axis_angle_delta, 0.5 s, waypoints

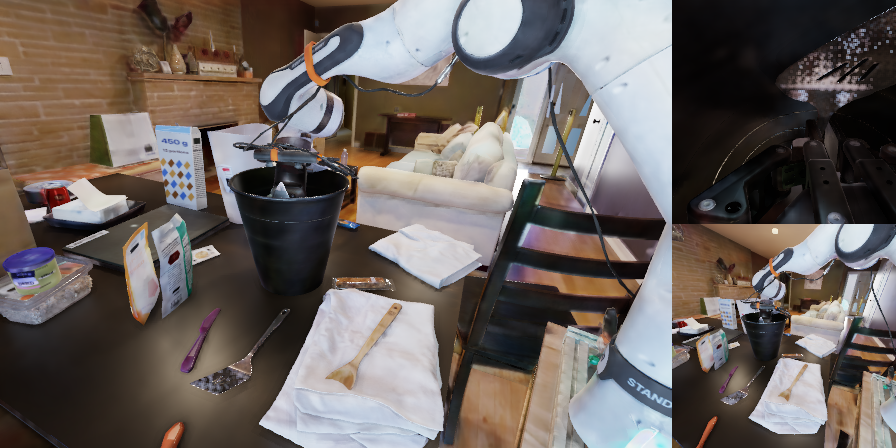R 648 25 161, -26 44 -86, 87 50 0, 11. Camera 166 502 487, 53 -75 -40, -80 -59 4

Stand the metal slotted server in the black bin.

position: 0.2 0.1 -1.6; rotation: 0.87 0.29 -0.40 0.9; gripper: 0.0
